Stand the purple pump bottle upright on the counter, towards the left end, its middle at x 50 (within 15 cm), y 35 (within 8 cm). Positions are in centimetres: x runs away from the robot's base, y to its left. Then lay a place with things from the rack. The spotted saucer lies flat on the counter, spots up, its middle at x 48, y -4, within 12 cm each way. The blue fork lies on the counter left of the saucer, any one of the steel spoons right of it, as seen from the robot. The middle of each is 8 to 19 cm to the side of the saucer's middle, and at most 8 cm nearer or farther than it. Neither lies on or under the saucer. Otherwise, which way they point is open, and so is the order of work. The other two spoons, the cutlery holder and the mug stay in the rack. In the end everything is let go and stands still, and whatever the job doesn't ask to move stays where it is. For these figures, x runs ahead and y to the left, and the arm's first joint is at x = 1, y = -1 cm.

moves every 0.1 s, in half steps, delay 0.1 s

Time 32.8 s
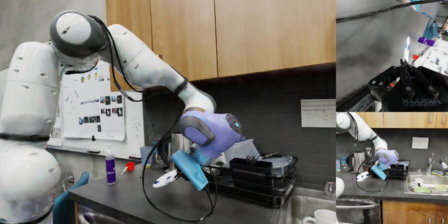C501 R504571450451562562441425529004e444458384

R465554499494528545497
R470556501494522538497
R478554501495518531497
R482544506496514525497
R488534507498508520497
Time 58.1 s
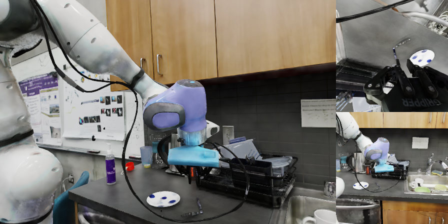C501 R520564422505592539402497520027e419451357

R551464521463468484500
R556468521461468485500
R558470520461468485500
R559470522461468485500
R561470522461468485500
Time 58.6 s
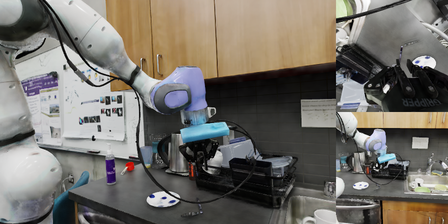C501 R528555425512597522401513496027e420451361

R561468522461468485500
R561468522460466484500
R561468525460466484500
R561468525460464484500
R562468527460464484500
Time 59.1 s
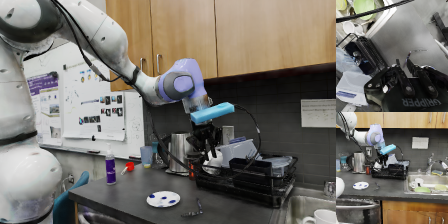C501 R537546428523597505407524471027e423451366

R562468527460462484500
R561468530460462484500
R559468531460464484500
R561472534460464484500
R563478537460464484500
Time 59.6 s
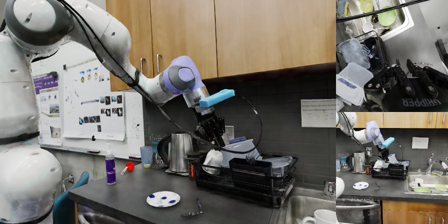C501 R546538431537592492421527446027e426451371

R571490542460464484500
R575500547462464483500
R585514555462464483500
R588522560464464482500
R572524553471474486500
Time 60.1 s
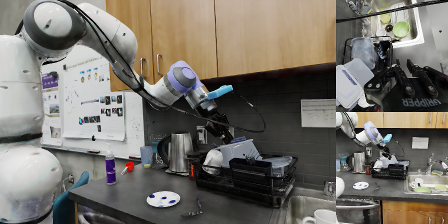C501 R557534436552584483439522424027e431453377

R567528552477476488500
R561526550478478490500
R557524548481480490500
R553522543483482491500
R543520535487488494500
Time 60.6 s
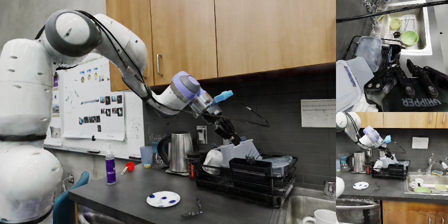C501 R566537441561577480452516414027e437455384

R539518531488490495500
R535518528490490494500
R535516528490490494500
R535518528490490494500
R535518528491490496500
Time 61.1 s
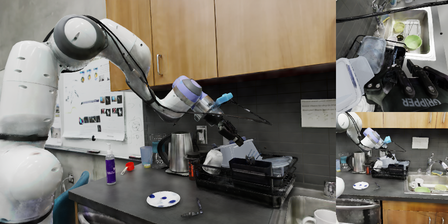C501 R570538444564574480457513410027e439457387

R535520528491492496500
R530518524492494498500
R526516522494496497500
R521514520495496499500
R519514517
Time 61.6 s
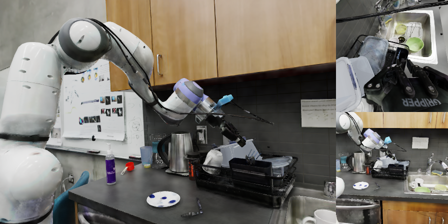C501 R573539445566572480461510408027e441458389

R517512518
R516514516
R513512515
R510510513
R505504509
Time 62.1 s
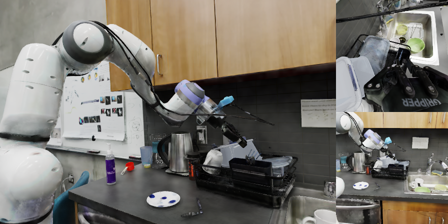C501 R574540447567572480462509408027e442459390

R502500503
hold
R498496497
R495498496
R496498498
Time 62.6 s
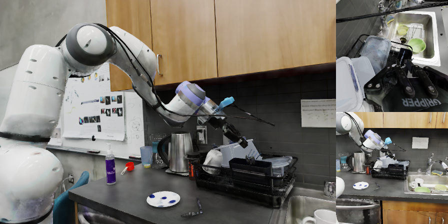C501 R575541448567571479462509408027e443460392

R495500499
R495500499
R495500499
R495500499
R496500498
R495500496
R495500496
R495500496
R495500496
R495500496
R495500496
R496502498
R496502498
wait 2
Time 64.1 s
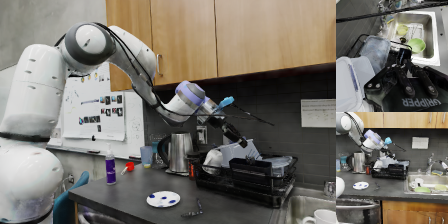C501 R575541448567571479462509408027e443460391

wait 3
R511508498
R520518495
R528528493
R535534493
R539534496
R536528502
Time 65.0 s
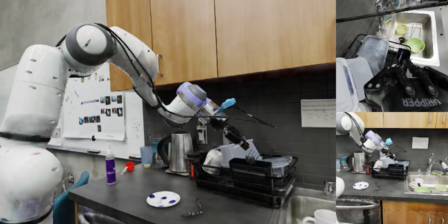C501 R576543445566572479462508408027e444460392

R535522505
R536518507
R537516509
R539518508
R541522507
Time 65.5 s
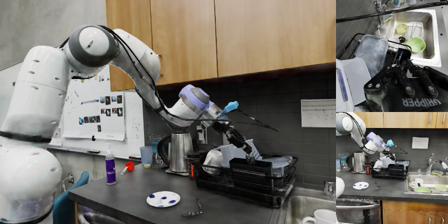C501 R578546444566572479462508408027e446461393

R541520507
R537514509
R532508512
R529506514
R528504512
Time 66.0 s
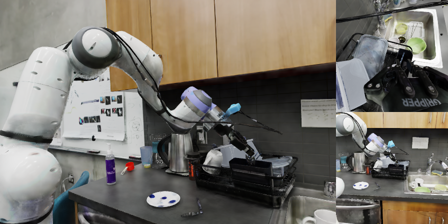C501 R580548444566572479462508408027e447462394

R524504509
R517504506
R509504504
R504500502
hold
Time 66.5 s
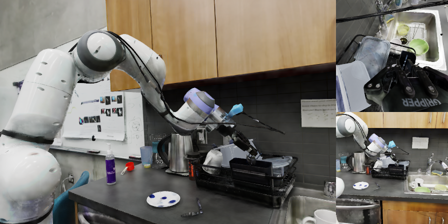C501 R583549445567571479462509408027e449464395

R496498500
R495498499
R495500499
R495500499
R495500499
R495500499
R495500499
R495500499
R495500499
R495500499
R495500499
R495500499
R495500499
R495500499
R495500499
R496500498
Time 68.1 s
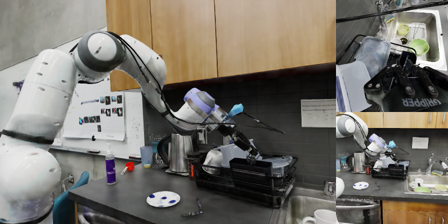C501 R584549445567571479462509408027e450464395

hold
hold
R498500501500500500474
R498500501500500500474
R501500502500500500476
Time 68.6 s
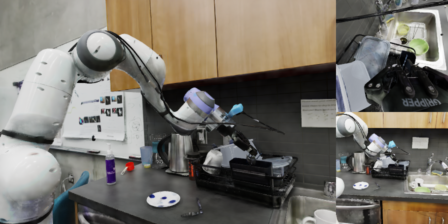C501 R583549445567571479462509408019e449464395

R501500502500500500486
R500500500500500500495
R500500500500500500495
R500500500500500500495
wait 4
R502478496502500499495
R505454493503500498495
R507416484506500494495
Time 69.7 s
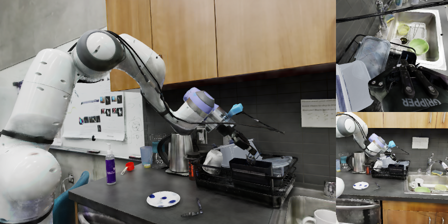C501 R583548445567571480462509408005e449463394

R510386478508500493496
R506364466513502490496
R500354461515502487496
R492350454517502486496
R483354450521502484497
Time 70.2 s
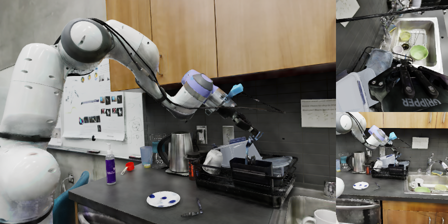C501 R584526442572568485464519409004e443458387

R456374452524504486497
R436380454528506484497
R413426460526508489497
R399472468523510491497
R391506480520510495497
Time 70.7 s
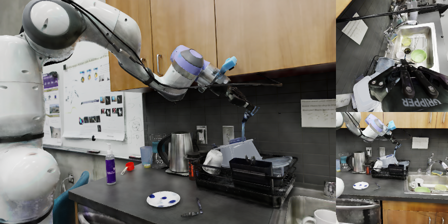C501 R576505434576564492463533413004e431452374

R416516486514510496497
R417516488514510496497
R417514483514512496497
R407514482516514495497
R426508483513514495497
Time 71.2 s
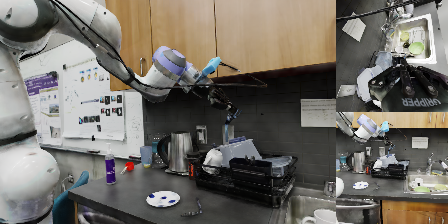C501 R560507433576565495460541418004e419451364

R422510485513514495497
R421516488515516494497
R413522490518518494497
R432516491513514495497
R434520494515516494497
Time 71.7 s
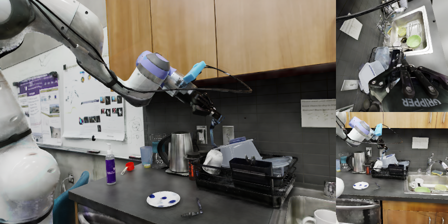C501 R545512433576565496456548424004e410451357

R435526499517516493497
R429534504518518492497
R444526502515516494497
R445528504517516493497
R446530506518518492497
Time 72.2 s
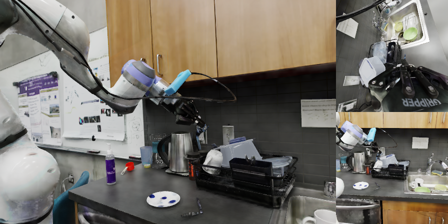C501 R531519435576565498451554432004e404452353

R440540512520520491497
R454530508516516491497
R453530511517516493497
R451530512518518492497
R443536517520518491497
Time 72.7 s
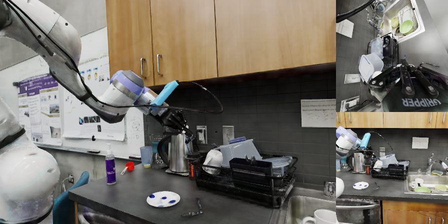C501 R520528438576565498447561441004e400453352

R454526513516516491497
R452528514517516493497
R451528515518516492497
R443536521521518492497
R454526517518514492497
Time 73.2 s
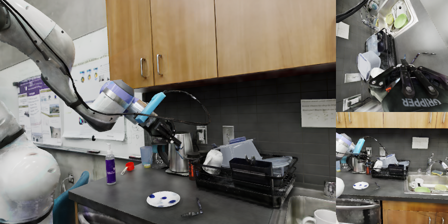C501 R509537441576565498443566452004e398453352

R453526518517514490497
R451528519520516491497
R442534524522518490497
R456524521517514490497
R454528524518514492497
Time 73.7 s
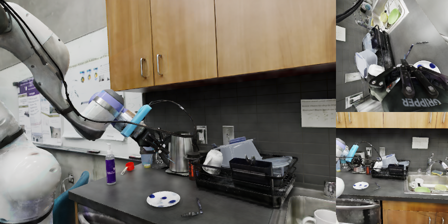C501 R497546445577564499440571464004e396454353

R451532528519514493497
R442542531521516492497
R456534528518514494497
R452538530518514494497
R450540533520516495497
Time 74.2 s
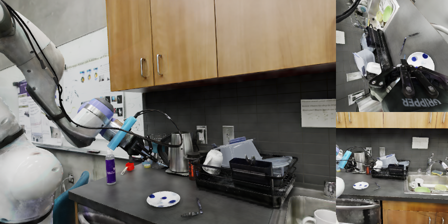C501 R487553448578562500440576475004e396453355

R440548537522518494497
R452538532519514496497
R448542534519514496497
R445544536520516498497
R435550540521518497497
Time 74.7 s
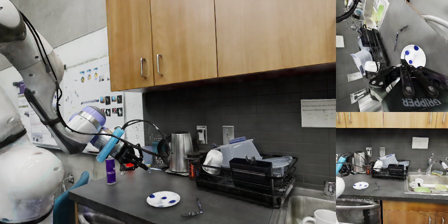C501 R477561451579561500440578485004e397453359

R448538537520514498497
R446540543520514498497
R446544547521516497497
R438552552521516497497
R447542549518514499497
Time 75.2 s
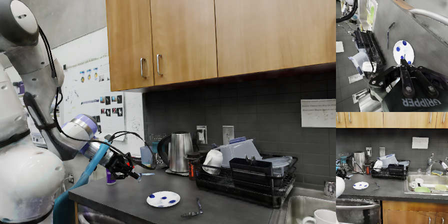C501 R466570454580560500440580499004e400452367

R457554553516510500497
R466558554513510499497
R471562554512508497497
R474562554512506497497
R481548550511506498497
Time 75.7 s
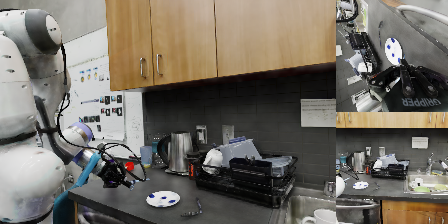C501 R458580457581559500441581507004e407451378

R487542549509504499497
R492534546509502499497
R494528545509502499497
R496526541508502498497
R497522539508502498497
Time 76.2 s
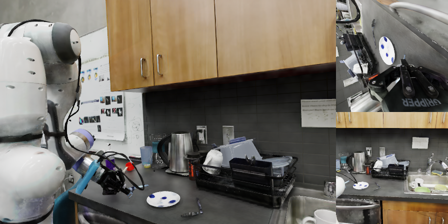C501 R456587459580560499440580509004e415453389

R497520539508500498497
R497520539508500498497
R497520539508500498497
R499514538508500498497
R499508535508502498497
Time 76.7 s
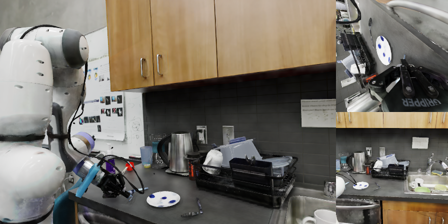C501 R455591461580560499440580508004e418455393

R500506532508502498497
R499504531508500498497
R499504531508500498497
R501504530506500499497
R501504525
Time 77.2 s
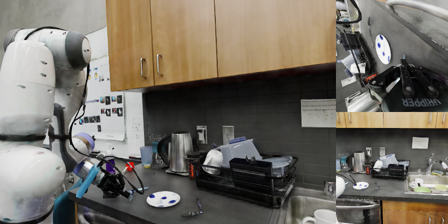C501 R455591462580559500441580510004e419455395

R503502517
R502502511
R502500503
hold
hold
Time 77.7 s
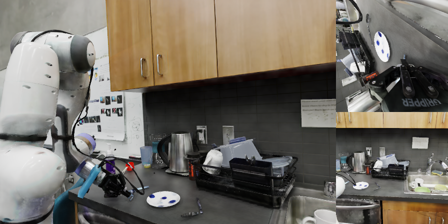C501 R455592465581559500441580511004e421456397

R501496497
R501496497500500500516
R501496497500500500516
R501496497500500500516
R501496497500500500506
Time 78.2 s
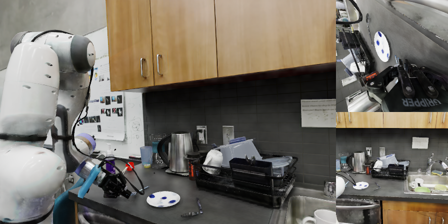C501 R455592465581559500441580511017e421456397

R501496497
R501496497
R501496497
R501496497
R500498496
R500498496
R498500497
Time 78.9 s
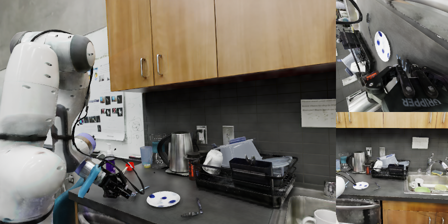C501 R455592465581559501441580512020e421456397

R484490496
R470482496
R457456497500500500533
R451430498499498498533
R457398497499496498531
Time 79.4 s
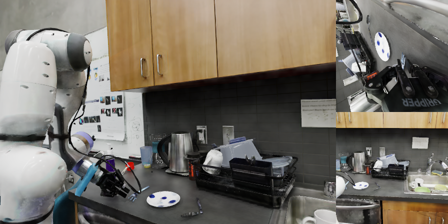C501 R452589465580560500441580513027e418455394

R465376495498496497521
R475378493498496497512
R480390493
R489428493
R495464491
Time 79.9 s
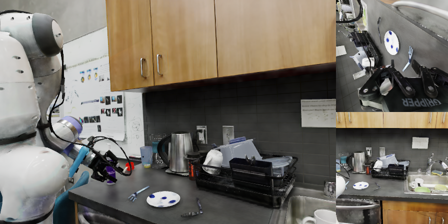C501 R445570466581559501442580514053e406451378

R499490491
R499504494495498503500
R498508497495498503500
R497508499496498505500
R498506501
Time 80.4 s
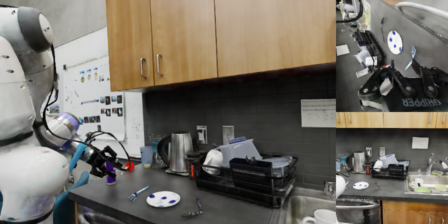C501 R445566465582558501442581513053e403451373

R500504500
hold
hold
R503500501
hold
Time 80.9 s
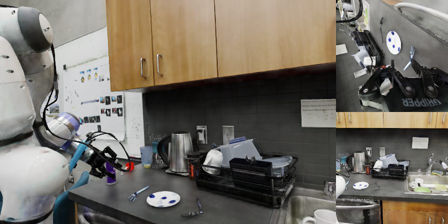C501 R445567465581559501441580511053e403451373

hold
hold
hold
hold
hold
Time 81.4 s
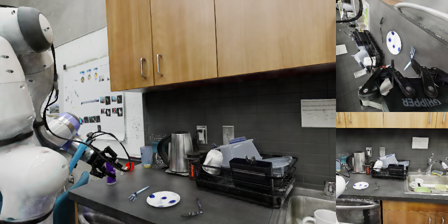C501 R445567465581559501441580512053e403451373

hold
hold
hold
hold
hold
